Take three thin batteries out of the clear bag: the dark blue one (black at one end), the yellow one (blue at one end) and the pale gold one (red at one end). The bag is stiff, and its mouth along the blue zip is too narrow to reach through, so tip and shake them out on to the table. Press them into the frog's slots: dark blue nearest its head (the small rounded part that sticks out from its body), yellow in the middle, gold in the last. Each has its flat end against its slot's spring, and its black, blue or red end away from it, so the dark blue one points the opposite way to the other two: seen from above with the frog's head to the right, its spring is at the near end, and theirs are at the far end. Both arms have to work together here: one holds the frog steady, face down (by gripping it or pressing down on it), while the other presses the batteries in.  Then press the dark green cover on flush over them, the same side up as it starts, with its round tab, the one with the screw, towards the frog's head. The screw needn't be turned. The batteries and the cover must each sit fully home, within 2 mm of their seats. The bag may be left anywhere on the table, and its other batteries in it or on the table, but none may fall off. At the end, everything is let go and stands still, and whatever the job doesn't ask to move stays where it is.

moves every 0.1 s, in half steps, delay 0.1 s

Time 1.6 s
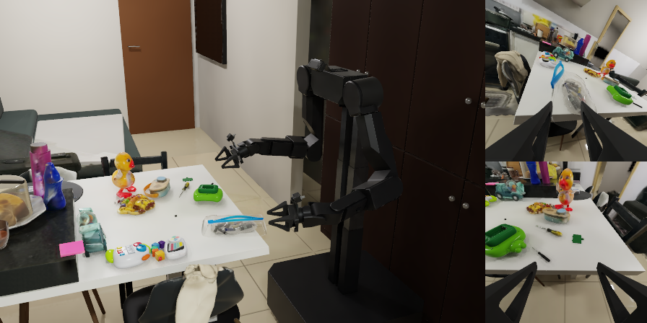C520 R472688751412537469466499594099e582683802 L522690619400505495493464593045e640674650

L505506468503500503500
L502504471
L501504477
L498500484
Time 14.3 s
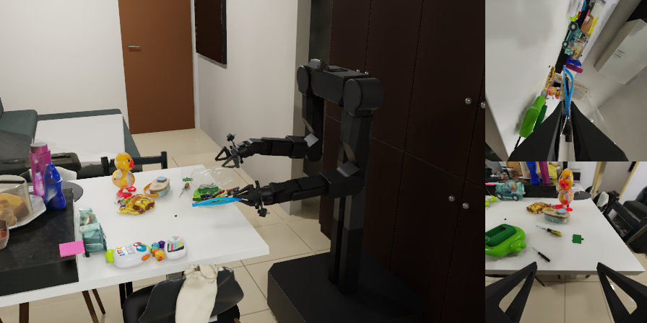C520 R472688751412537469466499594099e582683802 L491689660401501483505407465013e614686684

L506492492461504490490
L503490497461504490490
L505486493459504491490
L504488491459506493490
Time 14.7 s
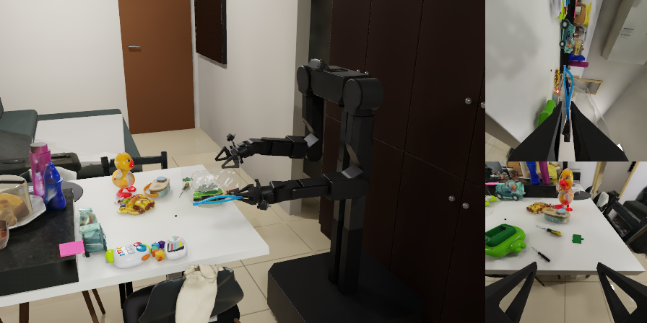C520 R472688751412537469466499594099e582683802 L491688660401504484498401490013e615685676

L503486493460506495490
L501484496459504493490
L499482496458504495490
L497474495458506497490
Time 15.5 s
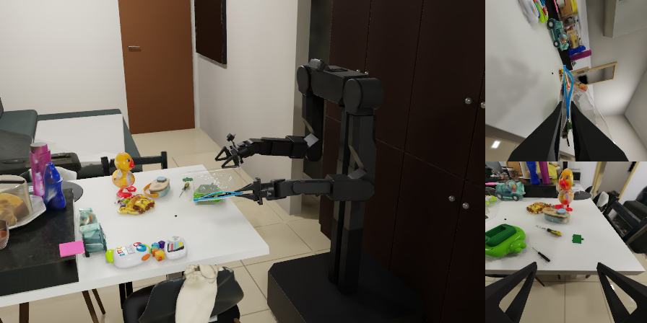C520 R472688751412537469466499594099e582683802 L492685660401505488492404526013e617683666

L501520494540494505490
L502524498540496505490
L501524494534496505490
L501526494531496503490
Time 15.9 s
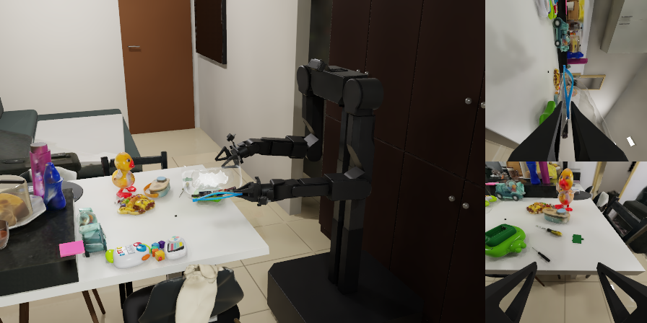C520 R472688751412537469466499594099e582683802 L491685659401502487498400499013e616685671

L502524498530496505490
L500520500526496506490
L500522500526496504490
L500520500528498506490
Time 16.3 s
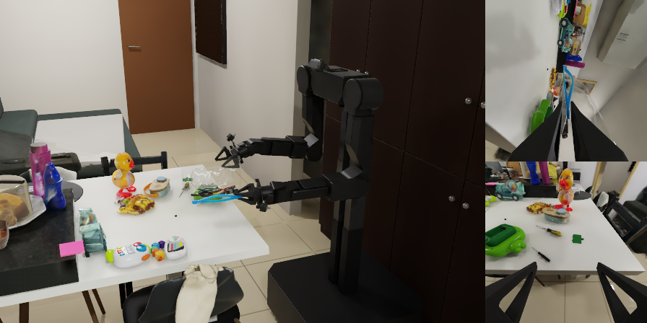C520 R472688751412537469466499594099e582683802 L491687659401500485503402480013e615685676

L500518500526498506490
L500520500524498507490e498500498
L500518502524498507490e499500496
L501520504519500504490
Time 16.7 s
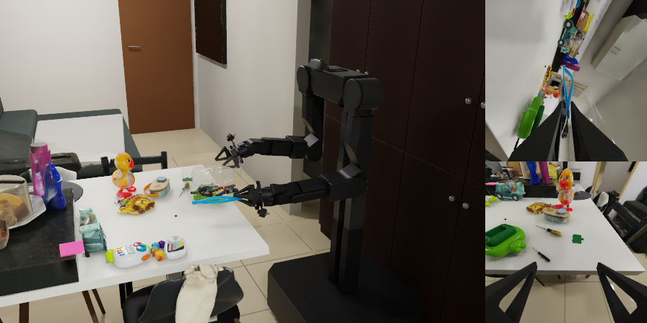C520 R472688751412537469466499594099e582683802 L491688659402495483511408462013e614686679

L500516502522502505490
L501512504524502505490
L500510502525502502490
L502510502525504502490
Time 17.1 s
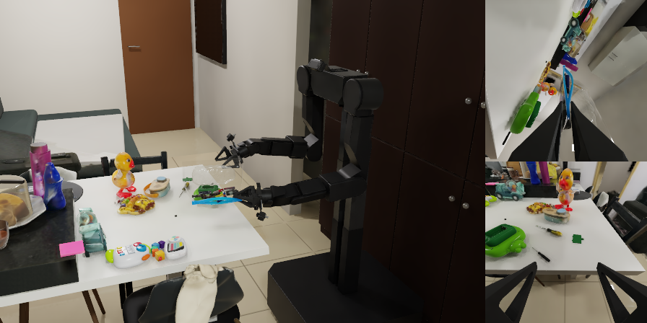C520 R472688751412537469466499594099e582683802 L491689660401494484513416448013e614686681

L504504499523504503490
L503502497523502503490e497502531
L504498499524502505490e493502543
L502496500526500506490
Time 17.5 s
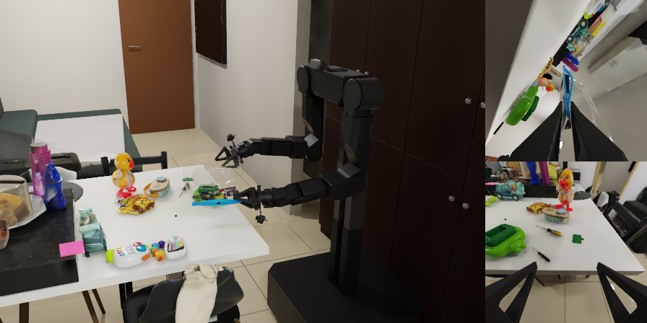C520 R472688751412537469466499594099e582683802 L491690661401495487512425435013e614686684

L502494500524502507490
L503498495521502503490
L502498498513502503490e493498530
L502496498e492498528
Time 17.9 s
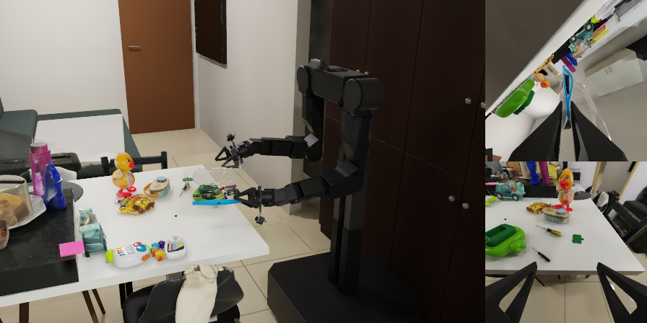C520 R472688751412537469466499594099e582683802 L491690661401494489513437423013e613686688

L501498496
hold
hold
hold
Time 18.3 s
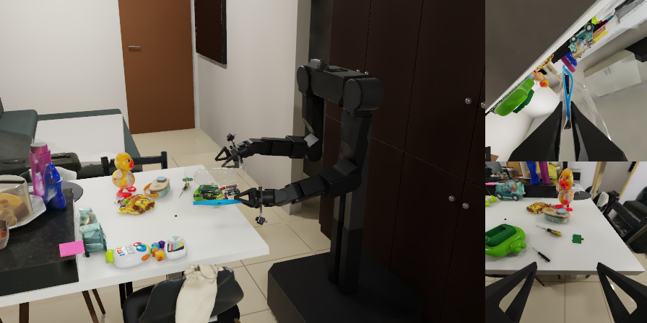C520 R472688751412537469466499594099e582683802 L492690661401494488513438422013e612686692

hold
L506496488505504493490
L510492479509508488490
L514480472506508488490e497500503
L518480461504506489490e490500509
L513476468508504492490
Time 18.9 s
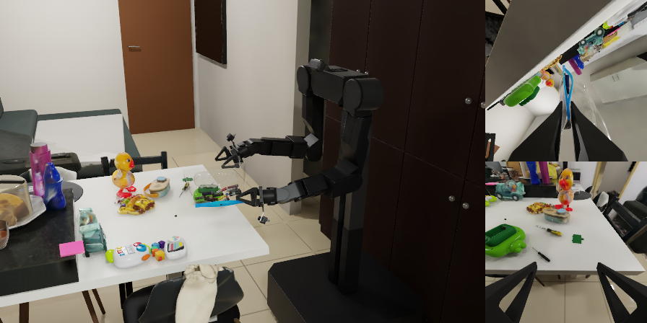C520 R472688751412537469466499594099e582683802 L494691660400505496501443418013e613686691

L502466489513508495490
L501466494511510493490e470498513
L507472484508508492490e463496519
L506468480511504493490
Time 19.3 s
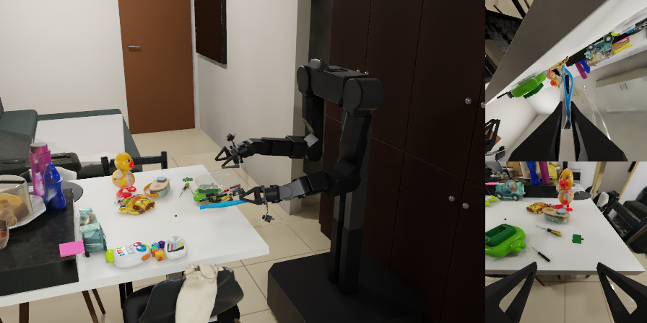C520 R472688751412537469466499594099e582683802 L497689658401515504489451414013e611686692

L504470491511508493490
L504474491511510493490e457494510
L505476487510508491490e447492512
L495474489506500499490
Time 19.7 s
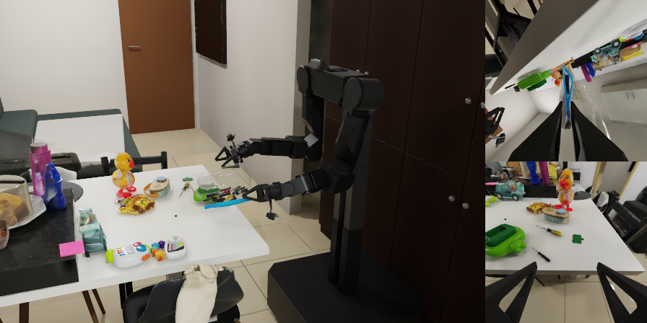C520 R472688751412537469466499594099e582683802 L500687657404523513478460411013e606685693

L493480495
L495496503
L495498505
L495498505
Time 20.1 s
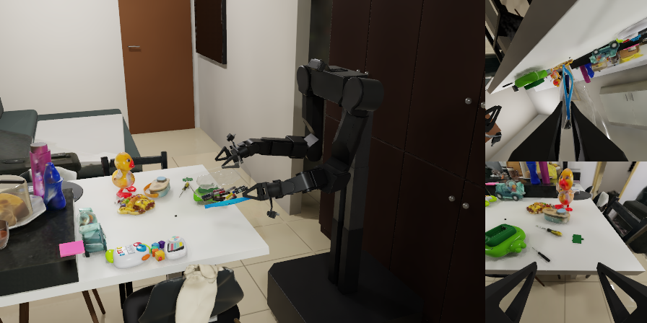C520 R472688751412537469466499594099e582683802 L500685655404523513478460411013e602685694

L495498505
L495498505
L497498505
hold
hold
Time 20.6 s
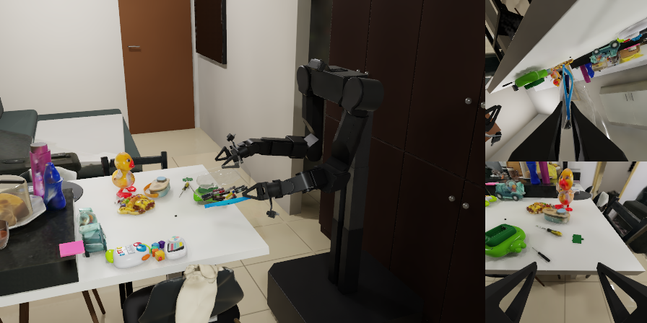C520 R472688751412537469466499594099e582683802 L500684656403523513478460411013e603685694

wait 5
L500510502490502510490
L503518505479504523490
L514542515471508519490
L528566504470506513490e552506486
L519556502473504514490e533502492
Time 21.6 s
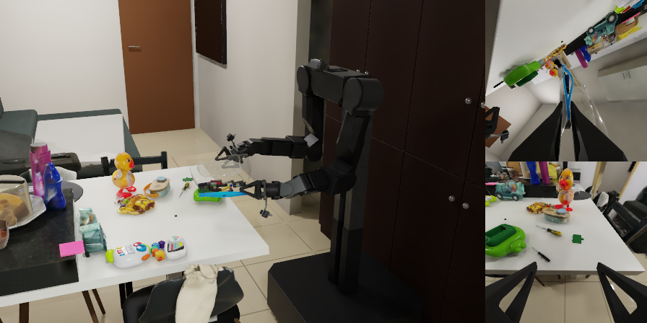C520 R472688751412537469466499594099e582683802 L498682658401503513487444418013e608685692

L507534505478502519490
L494518508472494504490
L489526498470482484490
L485504497471478488490
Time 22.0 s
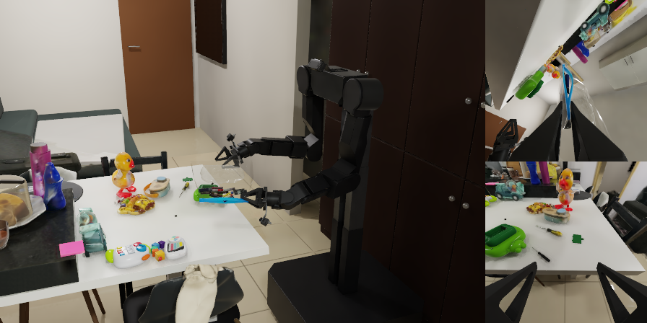C520 R472688751412537469466499594099e582683802 L498689657400498509495430429013e611686692

L480490511471478490490e505500505
L479484515471478490490e507500496
L482484510467480489490
L494488499466486487490
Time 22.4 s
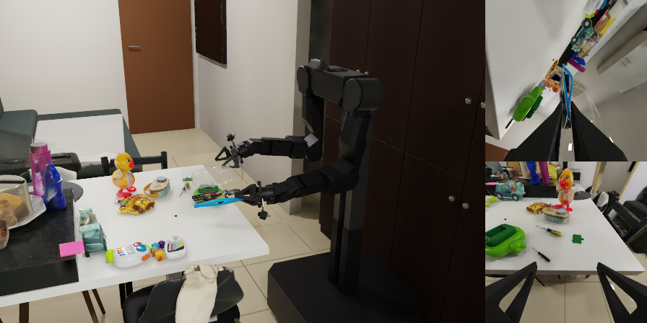C520 R472688751412537469466499594099e582683802 L492688658401507491500417444013e610685693

L498484502469494489490e515502456
L503478503464502486490e523504429
L511480493457512483490
L515478476457508483490
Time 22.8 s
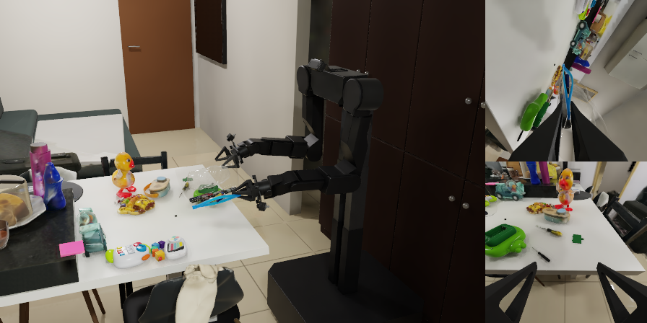C520 R472688751412537469466499594099e582683802 L490686660402515487491408462013e611686687

L515476484460508485490
L510472491459508489490e512494427
L506466488457508491490e507490423
L503470485453512492490
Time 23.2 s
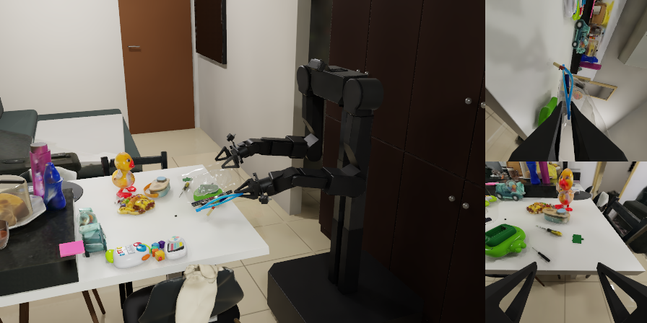C520 R472688751412537469466499594099e582683802 L492685659404524487477404486013e613685677

L499466488456512498490
L500470490456512498490
L500476492456510496490
L500476492458510495490
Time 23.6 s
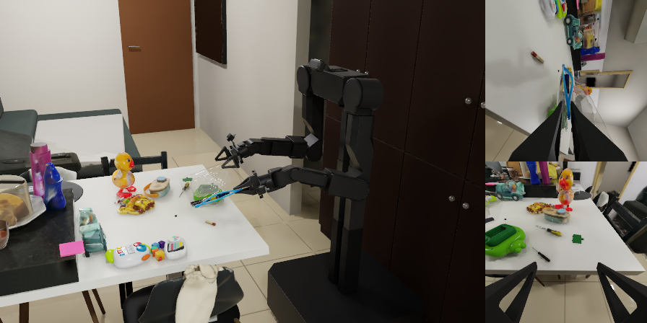C520 R472688751412537469466499594099e582683802 L491682659404526488473405515013e612683665

L500474492460512497490
L504480489488502503490
L507494486518492508490e511510530
L511506487533486509490e515518556
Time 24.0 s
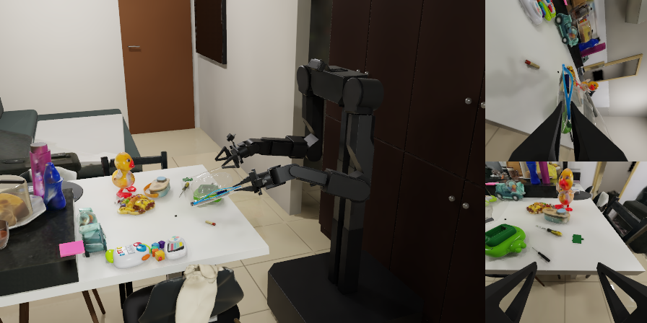C520 R472688751412537469466499594099e582683802 L491680659404526490472410533012e611681658

L511516495538486506490
L516528496535486502490
L513524487536484504490
L510522491532488507490
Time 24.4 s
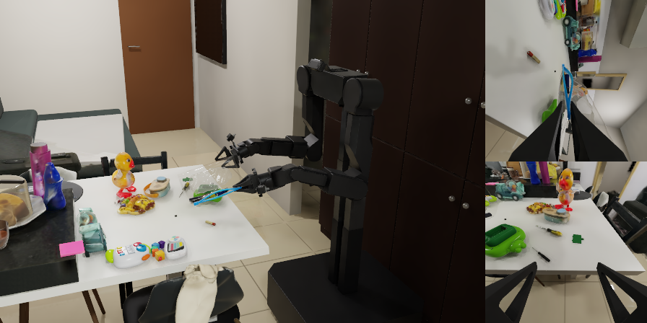C520 R472688751412537469466499594099e582683802 L491680658403523488477403502012e612684669

L508520492525490511490
L509526494523492511490
L509534496521492510490
L507534496521492510490
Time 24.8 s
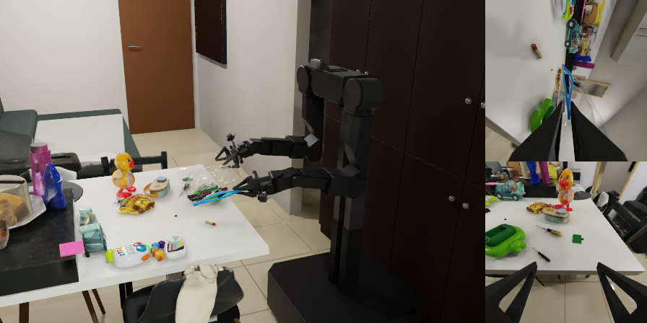C520 R472688751412537469466499594099e582683802 L491682658402515487487402482012e612685677

L505532497521494510490e512500509
L505530497519494510490e513500501
L507532496514496509490
L508534500515496511490
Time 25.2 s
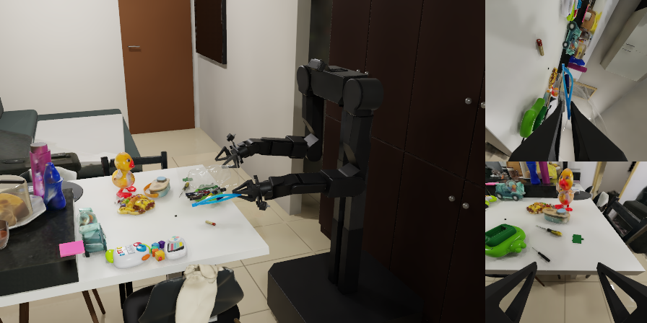C520 R472688751412537469466499594099e582683802 L490684657401507485499406467012e613686681

L509532502517496513490
L509530502517498513490e510500498
L510528500515498511490e510500490
L509526504513502505490
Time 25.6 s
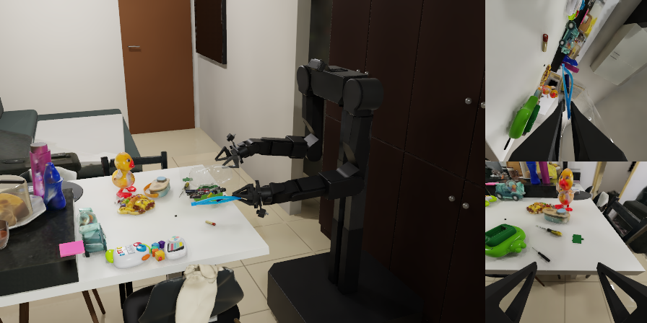C520 R472688751412537469466499594099e582683802 L490687658402496483512412455012e613686683

L512524497517502502490
L511512495517502502490
L512512491519502502490
L511508495519502502490
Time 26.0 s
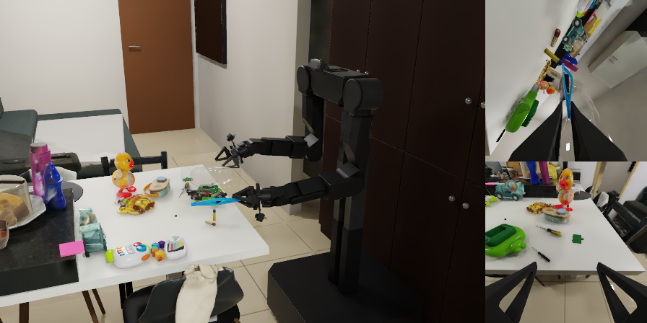C520 R472688751412537469466499594099e582683802 L490689659401494486513419443012e613686683

L510508498521502501490
L511504502521502503490
L510502500519502502490e499500541
L512500497521502501490e497500548
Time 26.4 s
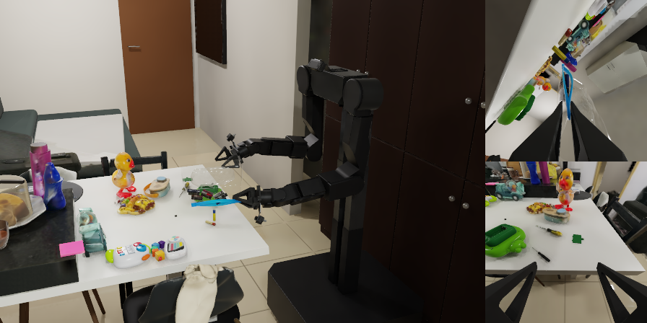C520 R472688751412537469466499594099e582683802 L490690660401494488512430430012e613686685

L509494494524498505490
L511494493509500504490
L512500489
L511500493e504500509
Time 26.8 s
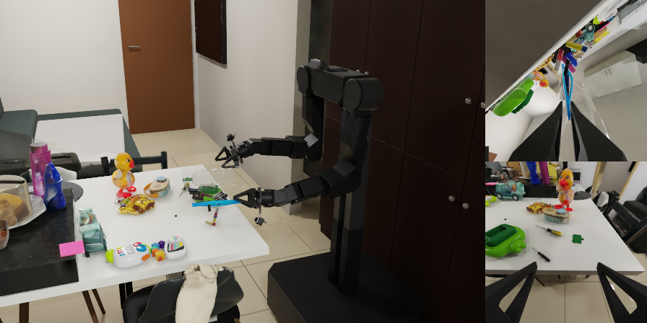C520 R472688751412537469466499594099e582683802 L491690660401494489513440421012e612686691

L509500494e504500509
L509500494
L508500498
L505500497
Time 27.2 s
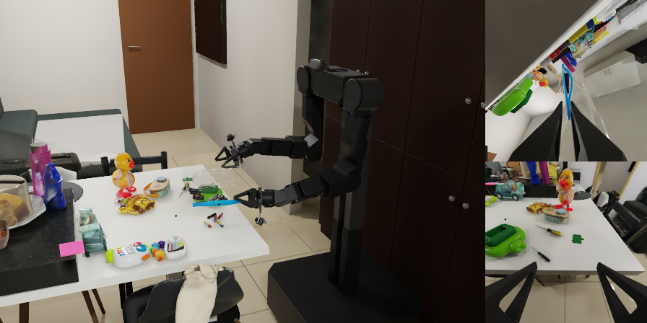C520 R472688751412537469466499594099e582683802 L491690660401493489513440421012e612686692

L503502497
hold
hold
hold
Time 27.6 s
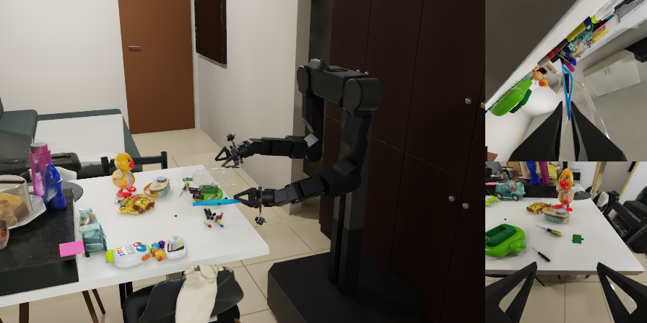C520 R472688751412537469466499594099e582683802 L491689659401493489513439422012e612686692

hold
hold
hold
hold
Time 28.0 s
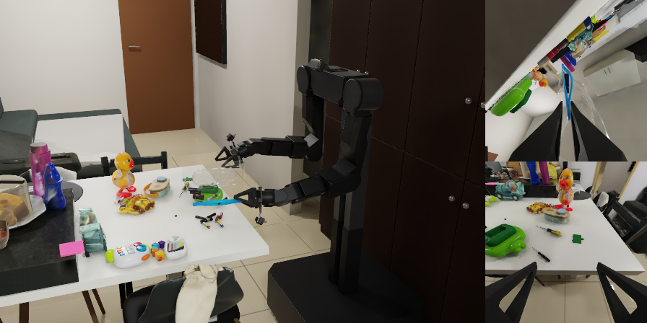C520 R472688751412537469466499594099e582683802 L491689659401493489513439422012e612686692

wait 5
L500500498485496497490
L499502496468494493490
L498504500466496493490
L497504507464498494490
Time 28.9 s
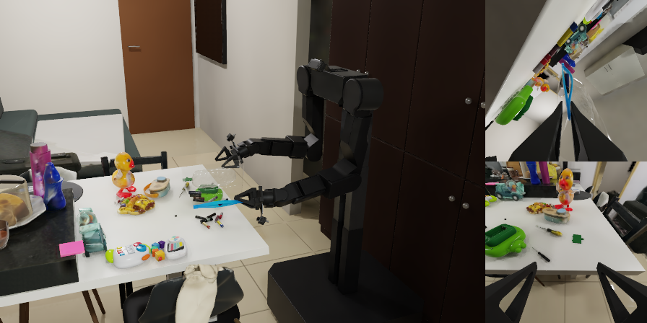C520 R472688751412537469466499594099e582683802 L492689658401494485515428433012e612686691

L499510496461496492490
L501514494463498490490
L502518498465500490490e514500444
L501514496461500492490e516498437
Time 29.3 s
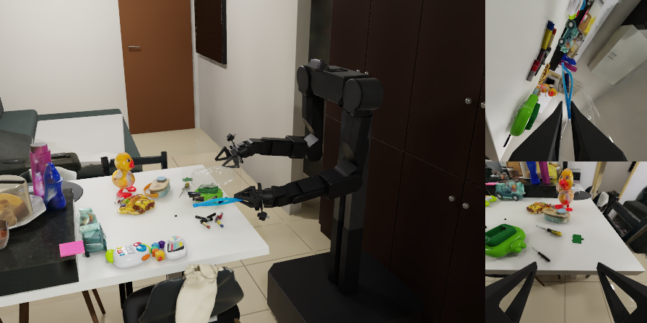C520 R472688751412537469466499594099e582683802 L491688657402493483514412455012e613686688

L503514495459502489490
L501514494465500490490
L501500496461502492490
L502498489461500490490e508494447
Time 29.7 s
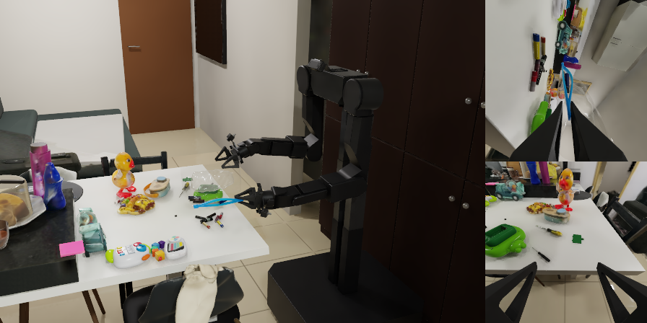C520 R472688751412537469466499594099e582683802 L492689657402494484509403479012e615686680

L504492481461500492490e510492444
L504484481457504493490
L504480470462500494490
L505482466462500494490
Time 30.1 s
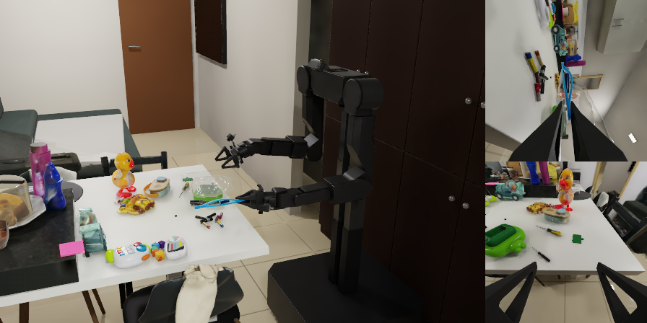C520 R472688751412537469466499594099e582683802 L493689654401497485501401511012e617684671

L509482457460498495490
L507482451460498495490
L507480449460498495490
L505478448459498493490
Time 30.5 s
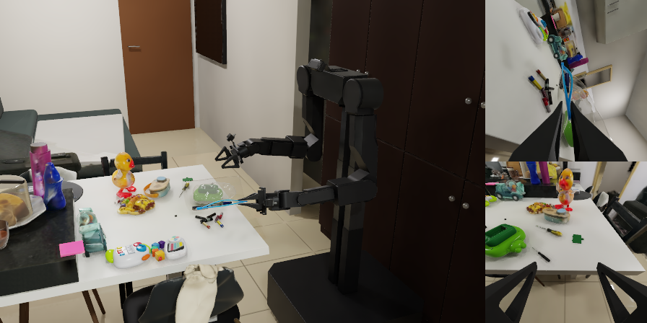C520 R472688751412537469466499594099e582683802 L496688646401499484495408538012e620682662

L502476446460498495490
L504474444460500495490
L504478438459500493490
L508480428459496493490e505478448
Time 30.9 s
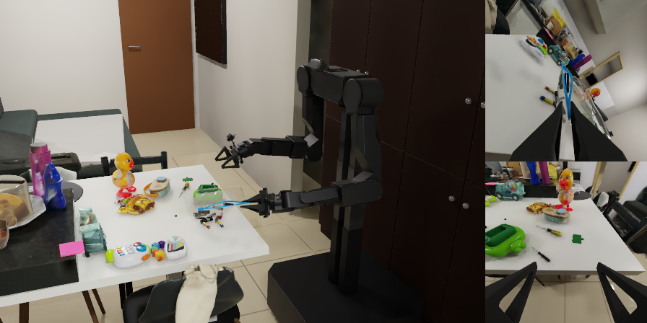C520 R472688751412537469466499594099e582683802 L498686636401500483490422562012e622679653

L508482426459496493490e505476452
L509486424461496492490
L511486413461494492490
L513488411461494490490
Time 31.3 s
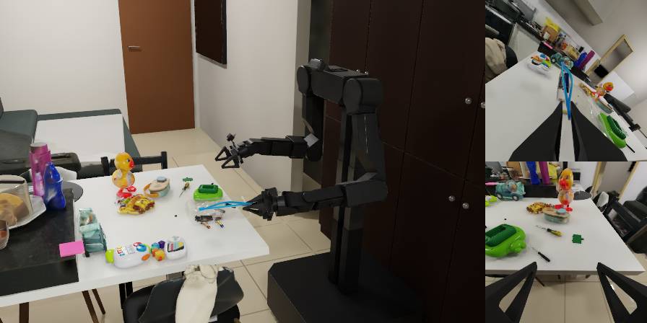C520 R472688751412537469466499594099e582683802 L500683625402500482485444581012e623675644

L512486415461494490490
L512482415459494491490
L512482417461496490490
L512482419461496490490
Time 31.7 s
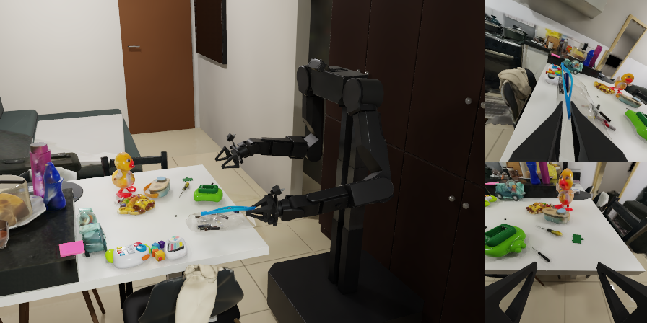C520 R472688751412537469466499594099e582683802 L503681610402501479479470593012e625669635

L507490449476496493490
L502510465502496500490
L500526471515498505490
L501536469522496505490
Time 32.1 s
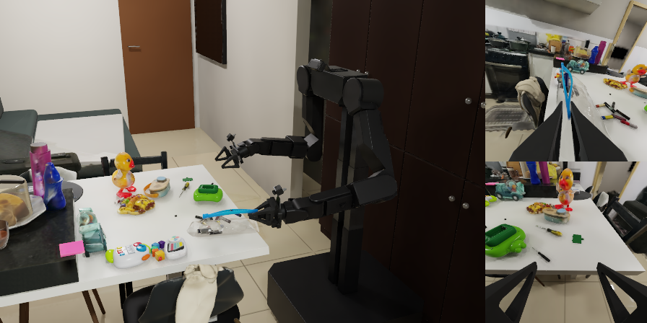C520 R472688751412537469466499594099e582683802 L505681602402502478478481596012e626665629

L499538478521496503490
L497530486518496506490
L494520491515496505490
L496522493513496503490
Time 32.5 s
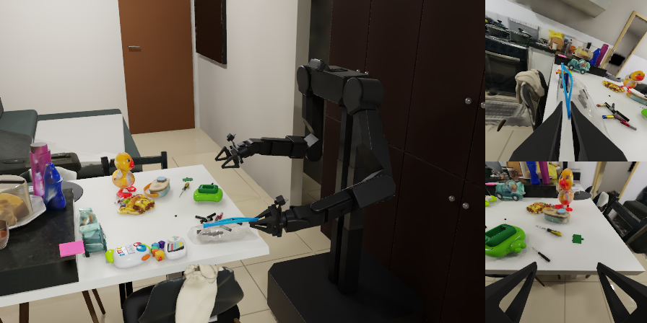C520 R472688751412537469466499594099e582683802 L505686599402501478479471593012e624665629

L497520495509498502490
L495526497509498502490
L497528497508498500490
L499532496510496500490
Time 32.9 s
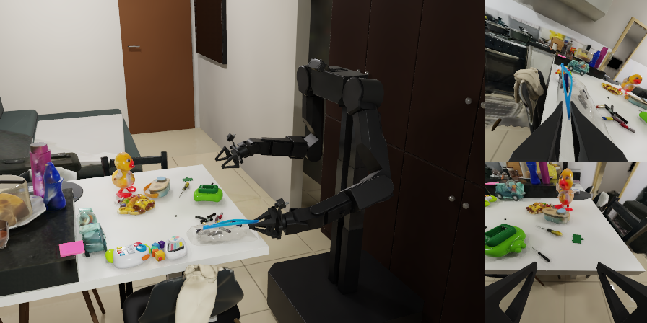C520 R472688751412537469466499594099e582683802 L505688599402499478480465592012e623666630

L500530498510496498490
L500526498508496498490
L498522502
L500522500
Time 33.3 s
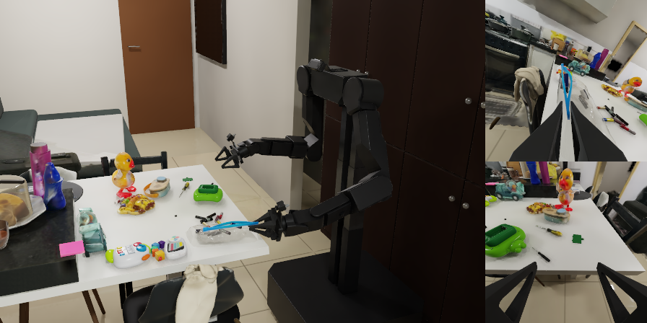C520 R472688751412537469466499594099e582683802 L505689598403499477479463591012e622666631

L500522500
L500522500
L498516502
L499508504
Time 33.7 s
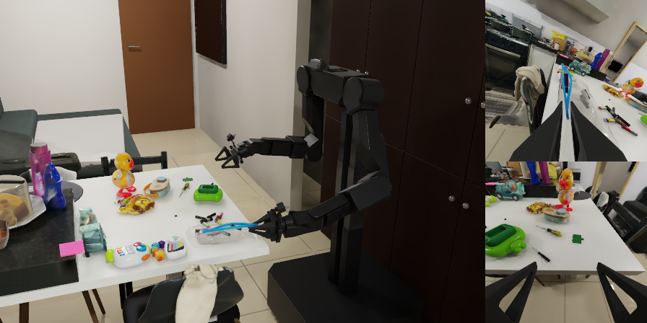C520 R472688751412537469466499594099e582683802 L504690598403499476478462590012e622666631

L499506504
L498504502
hold
hold
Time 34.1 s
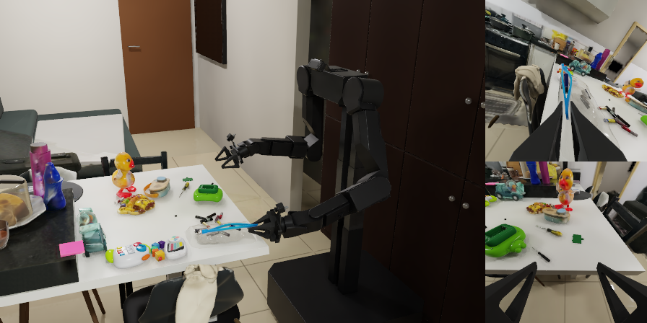C520 R472688751412537469466499594099e582683802 L504690598403499476478461590012e621667631

hold
hold
L500500502500502500534
L500500502500502500534
L502496498500500500528
